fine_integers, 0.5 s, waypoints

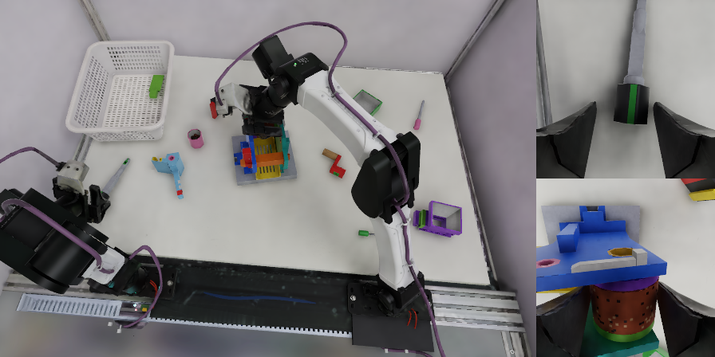R 384 33 159, 13 51 -85, 94 20 26, 68. L 195 455 26, 80 -11 -59, -15 -99 -2, 59. Camera -122 -14 829, 46 2 -89, 7 -100 1
38368,3340,15901,-17077,-22649,-7360,6768,19463,45536,2552,27485,-2236,13960,5871

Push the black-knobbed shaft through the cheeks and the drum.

38389,3346,15900,-17073,-22628,-7361,2631,19563,44744,2196,27138,-1986,14008,345
